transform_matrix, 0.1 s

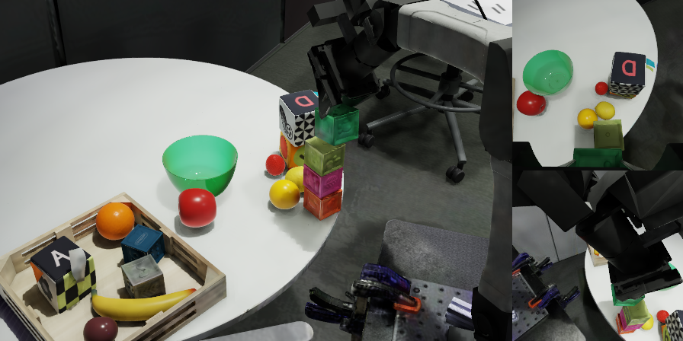R 309 -329 255, 52 -39 -76, -65 -76 -5, 44. Camera 165 562 822, 24 -75 -62, -95 -30 0
matrix: 0.558 -0.650 0.516 0.309 -0.524 -0.758 -0.389 -0.329 0.643 -0.054 -0.764 0.255; gripper: 0.044

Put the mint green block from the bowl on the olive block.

matrix: 0.500 -0.605 0.619 0.329 -0.383 -0.796 -0.469 -0.358 0.777 -0.003 -0.630 0.266; gripper: 0.030
